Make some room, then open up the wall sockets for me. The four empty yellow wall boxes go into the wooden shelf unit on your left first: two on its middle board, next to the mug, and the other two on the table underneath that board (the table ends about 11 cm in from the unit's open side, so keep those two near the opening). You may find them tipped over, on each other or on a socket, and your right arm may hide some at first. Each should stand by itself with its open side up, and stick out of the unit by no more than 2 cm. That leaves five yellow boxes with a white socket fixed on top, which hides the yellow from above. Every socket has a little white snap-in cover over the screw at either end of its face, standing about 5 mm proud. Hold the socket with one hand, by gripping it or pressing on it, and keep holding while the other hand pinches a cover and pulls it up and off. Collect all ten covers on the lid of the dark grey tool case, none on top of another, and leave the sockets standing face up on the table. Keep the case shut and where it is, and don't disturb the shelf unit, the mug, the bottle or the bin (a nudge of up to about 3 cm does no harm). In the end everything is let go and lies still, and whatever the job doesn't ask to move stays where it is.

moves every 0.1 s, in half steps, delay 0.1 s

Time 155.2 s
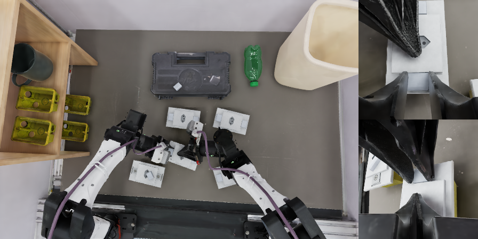C583 R486698241404526503518558579000 L483699242584547472468500405026

R517594473472504477500 L481534503503500517475
R517596473472504477500 L481534503503502517475
R517594473472504477500 L489514504502502511490
R517596473472504477500 L495498507503500505490
R517594473472504477500 L497490508504500503490
R517594473472504477500 L501480508506500501490
R517596473472504477500 L503472509507500497490
R517594473472504477500 L505468509507500495490
R517594473474502477500 L506462509507502493490
R517594473474502477500 L508456512508502491490
R517594473474502475500 L510450512506500491490
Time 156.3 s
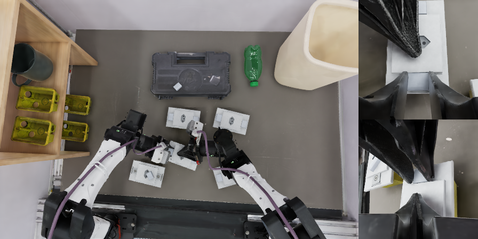C583 R486698241404526503518559579000 L483699242584547472468500405026

R517594473474502475500 L512444512506500489490
R519594473474502475500 L514440513506500487490
R519592473474502477500 L516438513509500485490
R519592473474502477500 L516438513509500485490
R519592475474504477500 L516438513509500485490
R519592473474504477500 L516438513509500485490
R519594473474502475500 L516438513509500485490
R519594473474502475500 L516438513509500485490
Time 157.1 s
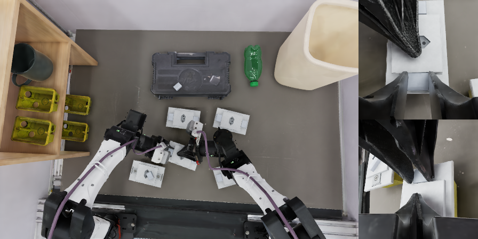C583 R486698241404526503518559579000 L483699241583547471468499405026

R519594473474504475500 L516440513509500485490
R519592473474504477500 L514448511509502485490
R519592473474504477500 L506482501501502494490
R519594473474502475500 L497522493491500503490
R519594473474504475500 L493536493491500506490
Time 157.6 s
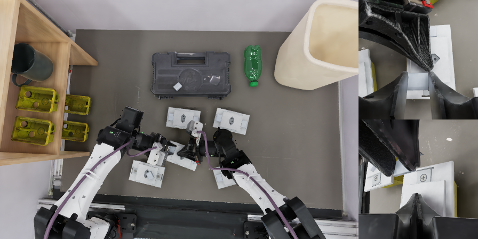C583 R486698241404526503518559579000 L485686244588541474468509406026

R519594473474502475500 L494536497493500507490
R519592473474504477500 L494534497495500507490
R519592473474504477500 L494526497497500506490
R519592473474504477500 L494516497
R519594473474502475500 L494510499
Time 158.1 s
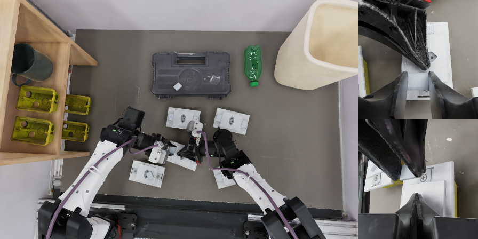C583 R486698241404526503518559579000 L485690243587541473468504405026

R519594473474502475500 L496508501
R519594473474504475500 L497506504
R519592473474504477500 L497504504
R519592473474504477500
R519594473474502475500
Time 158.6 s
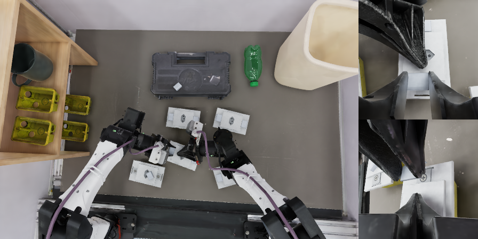C583 R486698241404526503518559579000 L485691243586542472468503405026

R519594473474502475500
R519594473474504475500
R519592473474504477500
R516556478481502482500 L492478523499492504490
R511520484486502487500 L484460544499486508490
R508492487491500492500 L483456574500480510490
R506464491496500497500 L483456596500474510490
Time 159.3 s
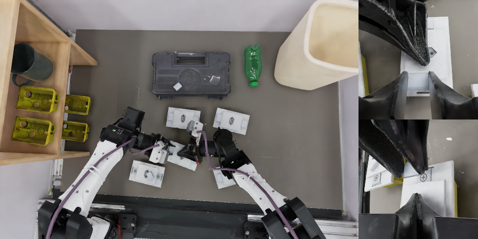C583 R487698241404527503519559578000 L484689245586544474469505405026

R501454494502498502500 L485474585496476509490
R500450498504498503540 L485492583490474510490
R500458498502498502540 L488496589492474511490
R500470498498498500540 L489490585494474509490
R501468516507498495512 L485488595497472508490
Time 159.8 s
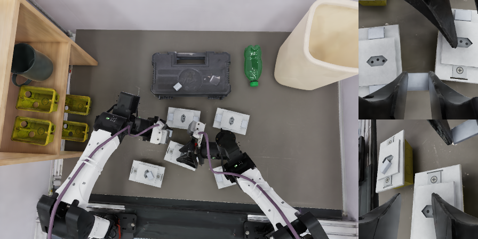C583 R488691240404527504520559579040 L483687260586549485481503402026

R504464537518496489509 L484486599497470508490
R502460547522496488500 L487486593499474506490
R505468564531494485500 L484488599499472504490
R517486574534494480500 L483488598499470504490
R522500571530496481500 L484484593501472504490
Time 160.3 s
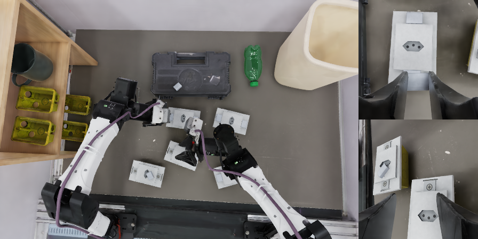C583 R487686245406532505522550584050 L481687275585553495494500400026

R526512574530494477500 L480482600502470502490
R528530570527490472500 L479480604502468502490
R526536561521490473500 L481480596502470500490
R531532564523488474500 L476486599502468500490
R536528561523486472500 L474488601500466500490
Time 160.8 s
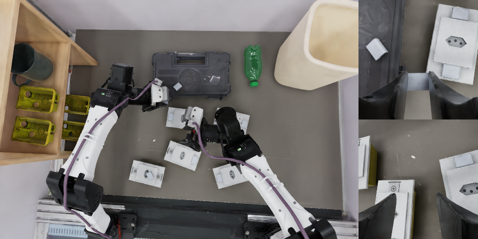C583 R491685259410542511525530592050 L478687290583555508509500400026

R533526555521486475500 L477486595502470498490
R535528553523484476500 L476498587502470498490
R537534543519482475500 L477508571502470498490
R535536541519482475500 L480510566505472497490
R527532531511486482500 L484502556507478497490
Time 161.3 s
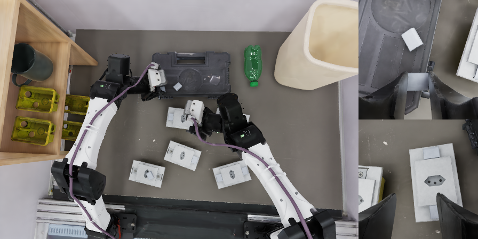C583 R497687269415552512521512597050 L476690302581556519524498403026

R519536518509488485500 L486506542505484497490
R514538511504488489500 L487512530502488498490
R510538510504490491500 L488516522502490498490
R508538512503492492500 L489518518500490498490
R506534513503492494500 L489516518500490498490
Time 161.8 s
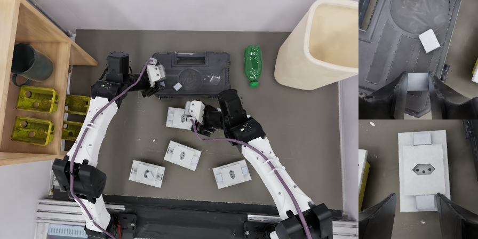C583 R500691271419558511516504599050 L475691306580555525530500404026

R506532511503494494500 L489510518502490498490
R506536511503494494500 L488508520504492499490
R506532509501494496500 L489508518502492498490
R505530507 L489500518504492499490
R505528507 L491498519502492498490
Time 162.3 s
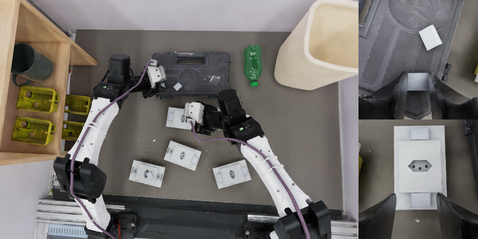C583 R501693272421560511514500599050 L475694306579555526531499405026

R505526505 L489498516502494498514
R503522505 L489494516502494498510
R503522505 L491494517502494498509
R501518504 L491494515502494498500
R499506504 L494494511
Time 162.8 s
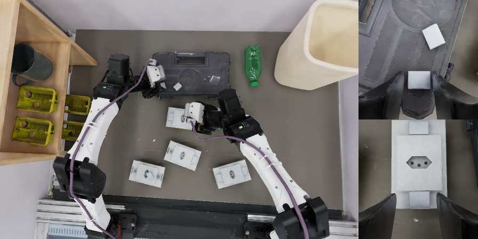C583 R502697272422561510513500599050 L474694307579555527533499406036

R495492503 L499496508
R493484503 L501498504
R494488499
R494492497
R497494495
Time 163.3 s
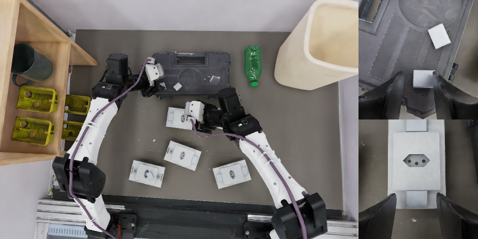C583 R502697273422561509513501599050 L473694308579554529535500406036

R498494498
R498496498
R498496498
hold
hold
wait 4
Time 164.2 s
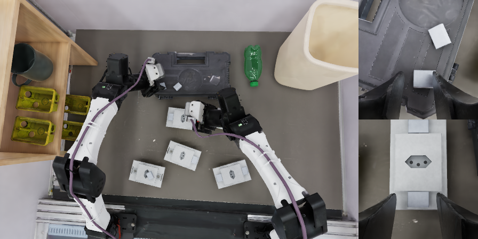C583 R502697272421561509512502599050 L473694308579554529535500406036

hold
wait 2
R502498502 L502472498498502498500
R502500502 L505446497496502497500
L525438476488506490465
L542446447477508482465
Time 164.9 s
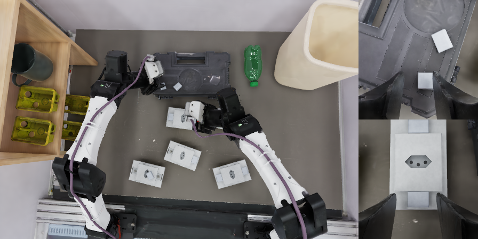C583 R502697272421561509512502599050 L474689310579553530535502406030

L554468426467510478477
R500504502 L563478410462512475500
R500510502 L571484397462516473500
R500514502 L570484393462516473500
R500518502 L568472394466514472500
